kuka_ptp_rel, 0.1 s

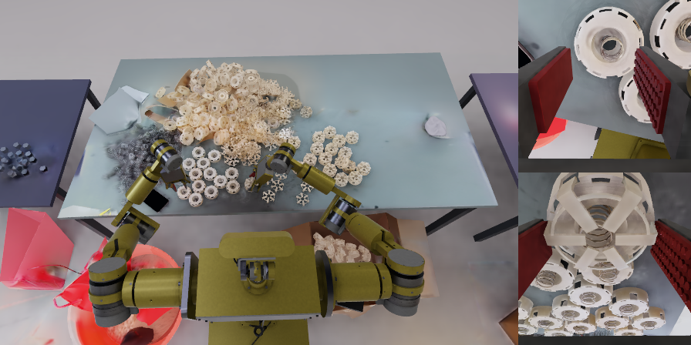R joints -46 104 -146 71 39 -83 -21, 503 17 67, 6 41 -91, -99 12 -1, 62. L joints -128 -80 130 -97 -34 119 -63, 483 341 80, 1 1 -100, 26 -96 -1, 41. Camera -118 4 1367, 46 -2 -89, -3 -100 0

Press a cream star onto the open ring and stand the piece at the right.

R: PTP_REL {A1 -0.11, A2 -0.30, A3 0.46, A4 0.78, A5 -0.01, A6 -0.57, A7 -0.16}
R: GRIP(20.7)
L: GRIP(41.5)
